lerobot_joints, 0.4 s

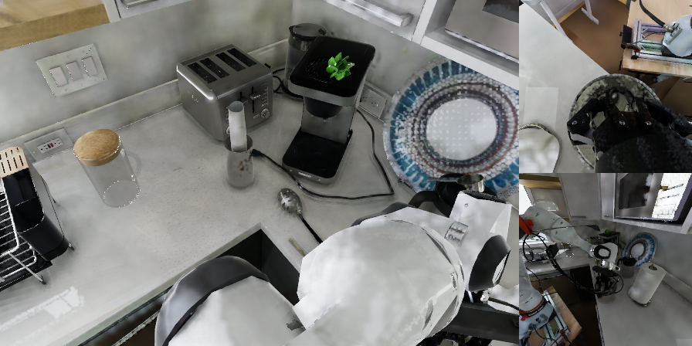R joints -1 12 -32 -117 -17 105 -35, 356 -328 80, -52 -13 -85, -16 99 -5, 43. Camera 92 -54 802, 62 23 -75, 35 -94 0
{"j1.pos": -1.3, "j2.pos": 11.6, "j3.pos": -31.7, "j4.pos": -117.1, "j5.pos": -16.9, "j6.pos": 104.7, "j7.pos": -35.3, "grip.pos": 49}

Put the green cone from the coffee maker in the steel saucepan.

{"j1.pos": -1.3, "j2.pos": 11.9, "j3.pos": -31.7, "j4.pos": -116.6, "j5.pos": -16.9, "j6.pos": 104.4, "j7.pos": -35.4, "grip.pos": 49}
